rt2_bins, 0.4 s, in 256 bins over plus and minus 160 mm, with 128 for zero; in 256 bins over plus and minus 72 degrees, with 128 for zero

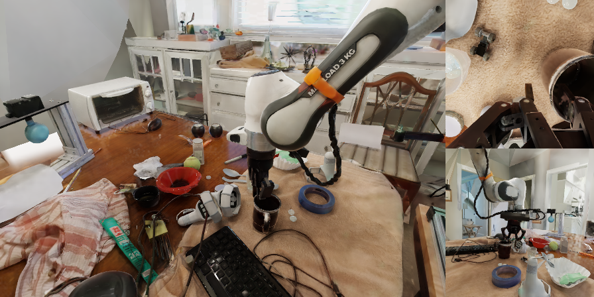R 539 68 72, -5 5 -100, -70 71 7, 30. Camera 362 531 528, 46 -72 -51, -85 -53 -1

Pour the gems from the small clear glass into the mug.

0 128 128 128 128 128 128 165
